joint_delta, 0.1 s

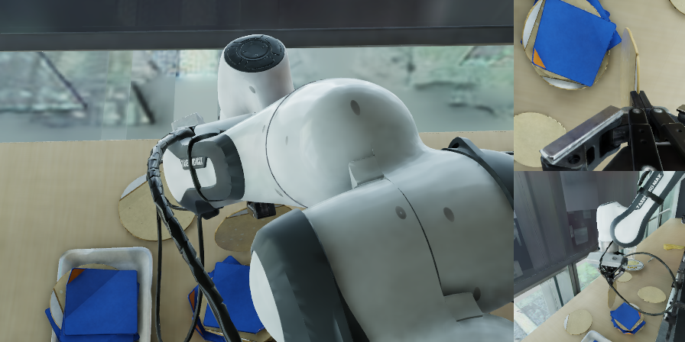R joints 20 37 -3 -108 2 145 92, 601 189 150, 0 1 -100, 97 24 0, 3. Camera -10 190 1211, 53 0 -85, -1 -100 0

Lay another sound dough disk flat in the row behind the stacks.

R499513499516499497500499
